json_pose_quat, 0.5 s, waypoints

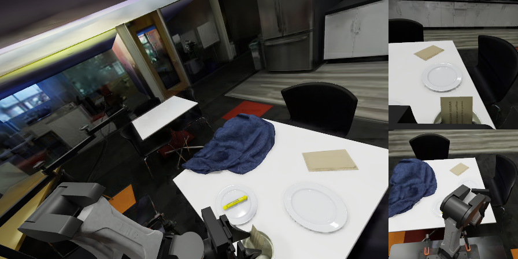R 324 -217 171, 92 -23 -33, -23 -97 6, 43. Camera 260 -397 692, 29 81 -50, 76 -52 -39
{"arm": {"position": [0.324, -0.217, 0.171], "rotation": [0.089, 0.812, -0.077, 0.572], "gripper": 0.043}}

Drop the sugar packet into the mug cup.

{"arm": {"position": [0.323, -0.219, 0.177], "rotation": [0.095, 0.809, -0.079, 0.575], "gripper": 0.037}}
